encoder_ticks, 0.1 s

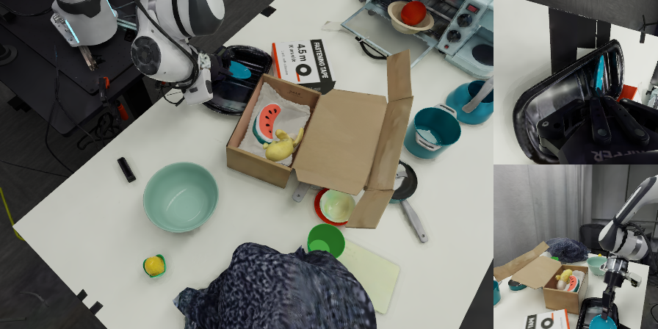R joints -8 20 5 -134 59 132 -54, 473 98 52, -2 67 -75, 0 75 67, 4. Camera 925 -379 790, -28 35 -89, 78 63 0
1952,2275,2103,522,2721,3546,1438,4

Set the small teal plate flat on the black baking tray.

1950,2300,2108,538,2741,3562,1424,18
